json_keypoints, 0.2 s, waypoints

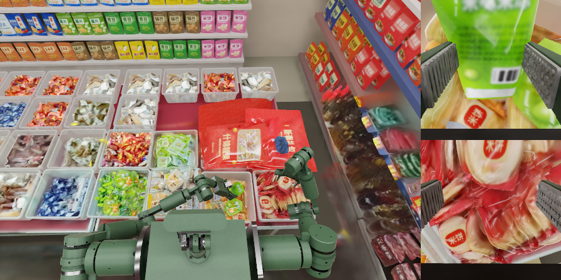R 383 -455 216, 5 -2 -100, -43 -90 0, 82. L 393 -185 74, 12 -55 -82, -95 -30 6, 56. Camera -114 -35 1403, 55 -1 -83, -3 -100 0
{"right": {"points": [377.4, -452.5, 335.9, 404.8, -408.8, 216.1, 361.3, -501.2, 216.0]}, "left": {"points": [378.2, -118.3, 173.1, 356.7, -196.1, 76.5, 428.9, -173.2, 71.8]}}

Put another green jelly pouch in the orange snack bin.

{"right": {"points": [378.9, -452.3, 336.0, 406.3, -406.8, 216.2, 361.2, -501.9, 216.0]}, "left": {"points": [377.6, -118.8, 171.2, 349.4, -198.6, 75.0, 434.8, -171.6, 69.5]}}
